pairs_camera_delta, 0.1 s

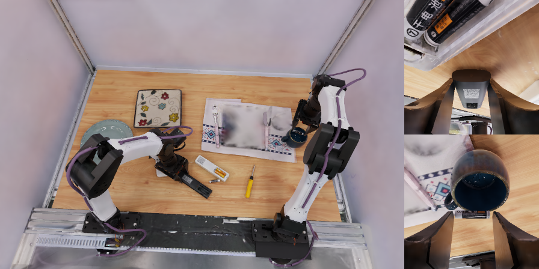R 397 -23 961, 2 41 91, 90 38 -19, 43. L -82 166 957, 14 56 81, 56 -72 40, 39. Camera 937, 1 -47 -88

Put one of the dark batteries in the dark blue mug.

R: position x=+0 y=+0 z=-1 rotation rx=+0.6 ry=-0.2 rz=+0.1 grip=-11 | L: position x=-1 y=+2 z=-2 rotation rx=-0.5 ry=+0.0 rz=+0.1 grip=-15
